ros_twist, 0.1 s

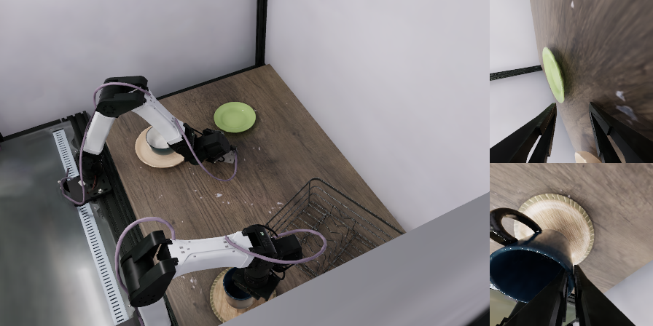R 265 -330 105, -3 0 -100, 50 -87 -1, 7. L 422 236 31, 64 56 -52, -44 -29 -85, 45. Camera 38 -725 1232, 28 55 -79, 89 -45 0

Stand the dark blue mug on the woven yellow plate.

right_twist: {linear: {x: 0.000, y: 0.000, z: 0.000}, angular: {x: 0.00, y: 0.00, z: 0.00}}
right_gripper: {position: 0.000}
left_twist: {linear: {x: 0.008, y: -0.002, z: 0.008}, angular: {x: 0.01, y: -0.01, z: -0.03}}
left_gripper: {position: 0.045}
